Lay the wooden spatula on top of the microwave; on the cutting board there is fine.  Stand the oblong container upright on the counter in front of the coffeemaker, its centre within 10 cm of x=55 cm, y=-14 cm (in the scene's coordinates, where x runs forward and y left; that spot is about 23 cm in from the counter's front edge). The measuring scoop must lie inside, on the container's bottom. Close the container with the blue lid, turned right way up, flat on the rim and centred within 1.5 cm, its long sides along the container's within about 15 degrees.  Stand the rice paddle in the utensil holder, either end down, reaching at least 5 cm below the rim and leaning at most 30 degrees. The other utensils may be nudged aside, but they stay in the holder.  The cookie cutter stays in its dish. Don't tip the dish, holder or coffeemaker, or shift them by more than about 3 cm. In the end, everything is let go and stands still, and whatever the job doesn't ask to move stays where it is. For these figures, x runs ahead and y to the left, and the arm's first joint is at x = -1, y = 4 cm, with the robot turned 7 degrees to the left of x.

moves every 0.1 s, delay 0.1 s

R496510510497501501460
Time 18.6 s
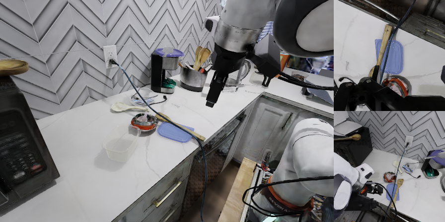C533 R538557359502595530462529412089e648512298

R492520521494503502460
R488529530492504503460
R490525526493503502460
R489526527492503502465
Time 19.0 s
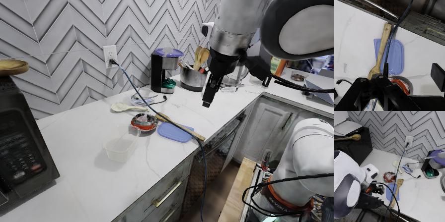C533 R536562364501596526460525412060e646510300

R488526528492503503475
R487529532491503504485
R491523525492502503495
R490524526492502503500
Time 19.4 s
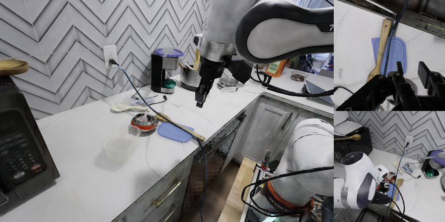C533 R533570372500598520456518412029e641506304

R488525528491503504500
R487529532490503504500
R490523526492502503500
R489525527492502503500
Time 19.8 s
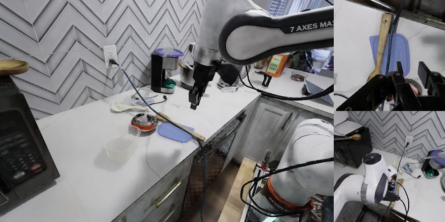C533 R530576378498599513452510413030e635502308

R487525528492503503500
R486527532491503504500
R489520527493502503500
R488521529492502503500
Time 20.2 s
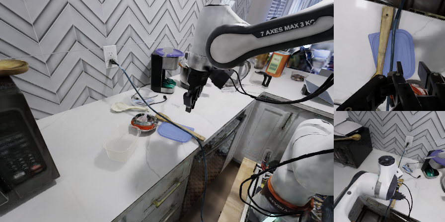C533 R527586387496600504449502414030e627499315

R485522531492503504500
R484525535491503504500
R487520529493502503500
R486522531492502503500
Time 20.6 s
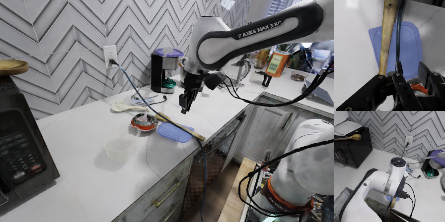C533 R524594394493600497446494416030e619496322

R485523533492503503500
R484525535491503504500
R487521531493502503500
R488519529494502502500
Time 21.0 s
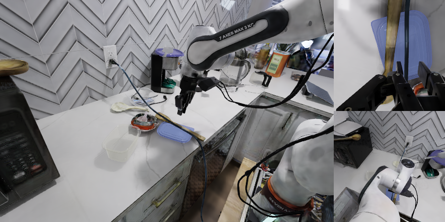C533 R521601402490599490443486419030e611495330

R488516526495501502500
R488513523495501503500
R490511521496501503500
R492509519496501503500
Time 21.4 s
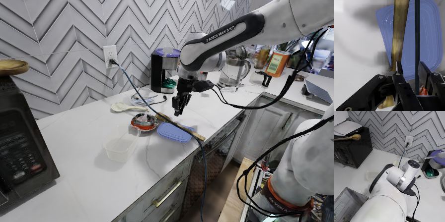C533 R518607407488598485442481421030e603496337

R493506516497501502500
R494505515497500502500
R495504513498500502500
R495504512498500502500
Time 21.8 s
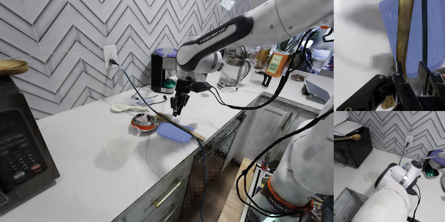C533 R517610411487598482441478422030e599497340

R496504512497500502500
R496502511
R497501509
R498499507
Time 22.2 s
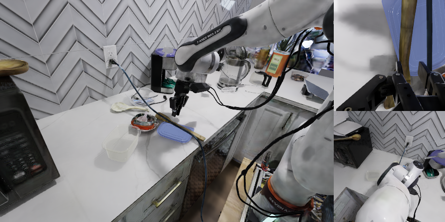C533 R516611413486597481441476423030e597497342

R499498504
R499497504
R500497503
R500497503
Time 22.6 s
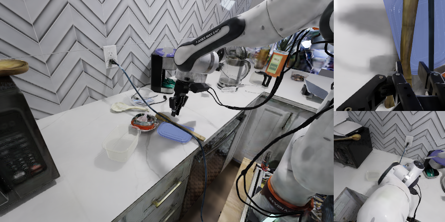C533 R515611414486597481441476423030e596497343

R501498501
hold
hold
hold
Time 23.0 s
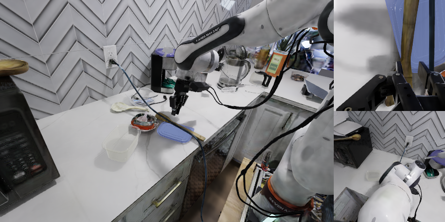C533 R516611414485597480442475423030e596497343

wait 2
R499503499
R499506499
R499509499500501501500
R498511498
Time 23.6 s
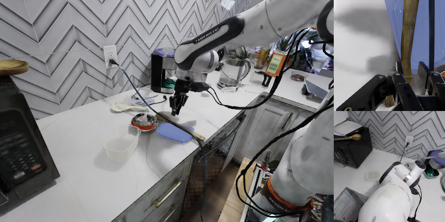C533 R516611414485597479442474423030e595498344

R498512499
R498512499500501501500
R498510500
R498510500
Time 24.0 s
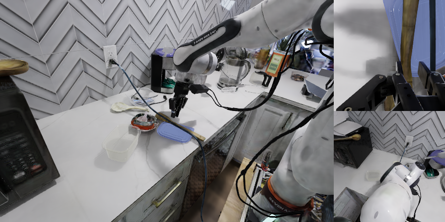C533 R515614413485596477441473424030e594498345

R498510501
R498511501
R498512500502501502500
R498512499502501502500
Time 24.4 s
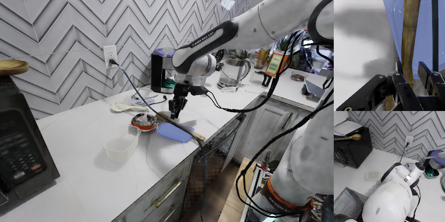C533 R515616413485596476441472424030e593499346

R498512498
R499512497
R498513497
R498512497503501501500
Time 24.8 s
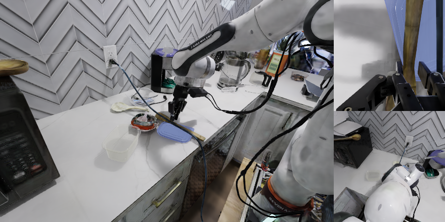C533 R514619413484596475441471425030e591499346

R497513496503501501500
R498513496
R498510496
R499511497
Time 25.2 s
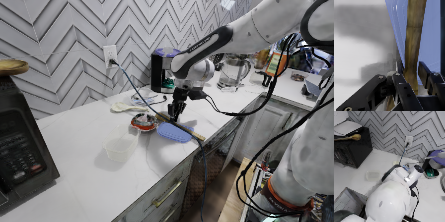C533 R514622413484596476441471425030e590499347

R499511498
R499510498
R499508498
R499505498
